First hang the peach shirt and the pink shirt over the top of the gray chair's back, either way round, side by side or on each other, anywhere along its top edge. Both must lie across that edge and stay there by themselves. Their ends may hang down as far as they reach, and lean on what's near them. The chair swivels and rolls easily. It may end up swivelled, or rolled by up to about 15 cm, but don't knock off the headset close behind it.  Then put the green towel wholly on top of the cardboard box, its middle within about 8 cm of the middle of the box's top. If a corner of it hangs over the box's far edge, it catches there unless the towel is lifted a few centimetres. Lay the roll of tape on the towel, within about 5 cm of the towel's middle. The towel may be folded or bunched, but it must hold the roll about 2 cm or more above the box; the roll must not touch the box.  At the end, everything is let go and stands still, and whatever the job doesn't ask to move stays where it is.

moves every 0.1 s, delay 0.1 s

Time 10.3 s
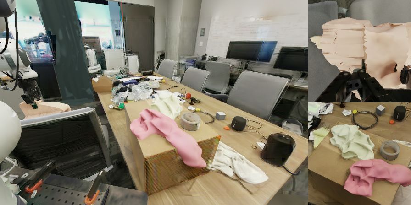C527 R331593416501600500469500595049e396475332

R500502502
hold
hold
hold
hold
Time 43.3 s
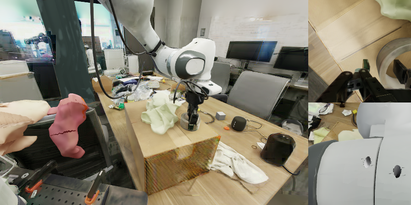C527 R544592367498600497516503599041e453467319

R504503503503500498460
R503501504503500498468
R503501504503500499477
R503501503503500499487
R500502502502500500489
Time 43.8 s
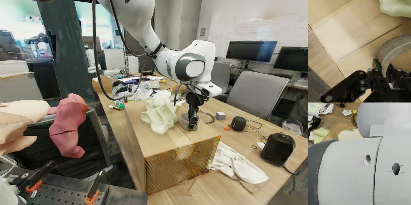C527 R545593368499600498516502599011e453468319

R499501502501500499489
R499501501501500499489
R498501501
R498501499
R497501499
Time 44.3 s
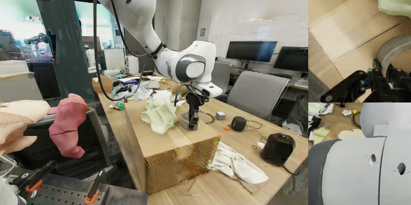C527 R545593368500600500516500599011e454468318

R497501498
R497500498
R497491498
R497482499
R498461499
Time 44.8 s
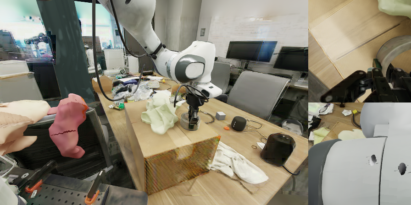C527 R545593369500600500516500599011e453467317

R498440498
R498419497
R498405496
R483410504494503502490
R467422512490505502490
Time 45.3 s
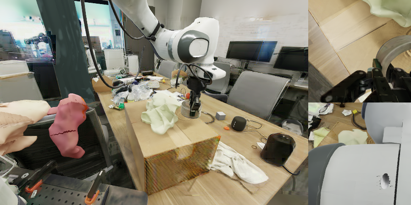C527 R542567371499600501515499599011e448461311

R449448523485506503490
R439471531481507503490
R436486535479508502490
R437492535479508502490
R452499529481508501490
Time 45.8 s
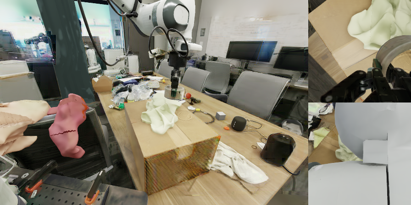C527 R518559383493599485520516597011e442458310

R466504523483507500490
R487514511488505499490
R501521503491504498490
R508521498493503498490
R511518498495503498490
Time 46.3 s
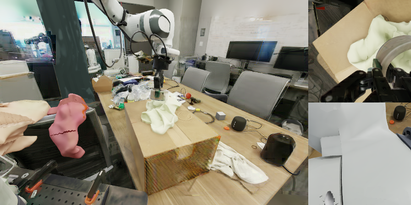C527 R507566388490596473523528593011e440462318

R511514501497502497490
R510512502499502497490
R510510502499502497529
R509510501499502498529
R509509501498502498528
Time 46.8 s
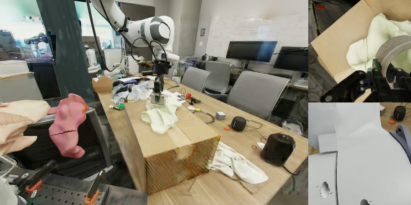C527 R507570388491596473523529593021e441463320

R508505500498502498519
R507500501499502498510
R507498501
R507497501
R506497500
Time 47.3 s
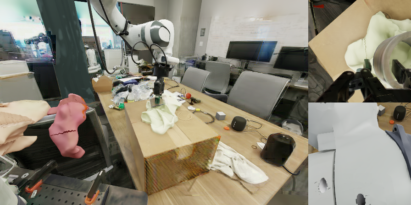C527 R508572388491596472524529593040e441464321

R506497500
R504498500
R502499499
hold
hold
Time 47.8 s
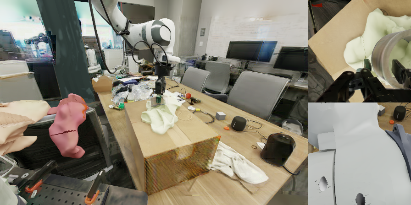C527 R509571389492596473525529592040e441465322

R499500498
R499499498
R499499498
R499499498
hold
hold
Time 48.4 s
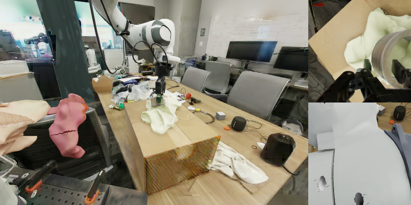C527 R509571388492596472525529592040e441465322

hold
R500493502
R501486504
R502471509
R503459513
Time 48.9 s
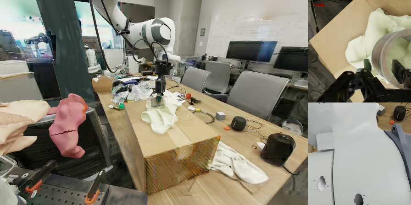C527 R510568389492595471525530592040e441465322

R504450516
R504446517
R503455515
R503465512
R502482508
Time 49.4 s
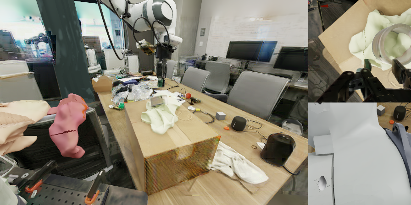C527 R511549394493596471525530592040e441465322

R503493505
R503501504
R502503503
R502503502
R501502502
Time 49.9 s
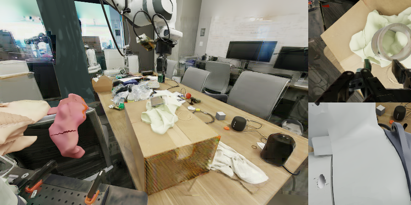C527 R511548395493595471525530592040e441465323

R501501502
hold
R499500502
R498500502
R497500502
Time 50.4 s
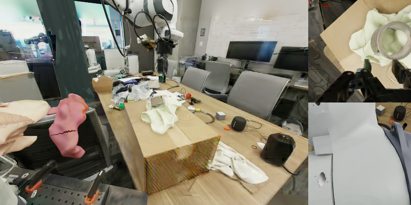C527 R512548395493595471526530592040e442466323

R497501502
R498501501
hold
hold
hold
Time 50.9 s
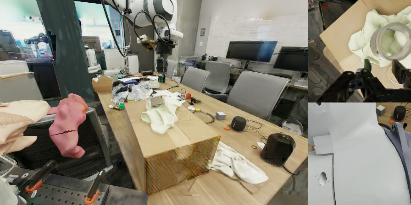C527 R511548395493595471525530592040e442466323

hold
hold
hold
hold
hold
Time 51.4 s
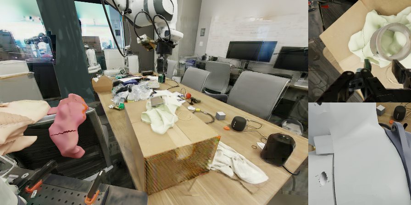C527 R511548395492596471525530592040e442466323

hold
hold
hold
hold
hold
